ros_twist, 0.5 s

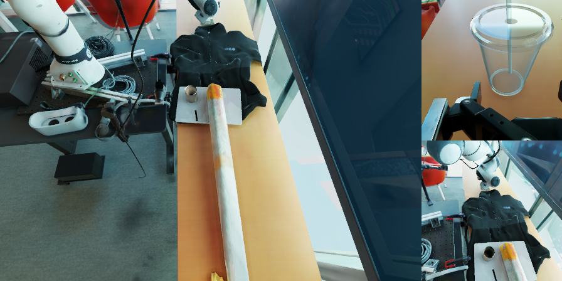R 565 599 62, -1 90 -44, 100 1 0, 88. Camera 511 -707 763, 3 45 -89, 100 -6 0

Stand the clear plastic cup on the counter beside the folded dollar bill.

twist: {linear: {x: 0.001, y: -0.057, z: 0.090}, angular: {x: 0.00, y: 0.00, z: 0.00}}
gripper: {position: 0.088}
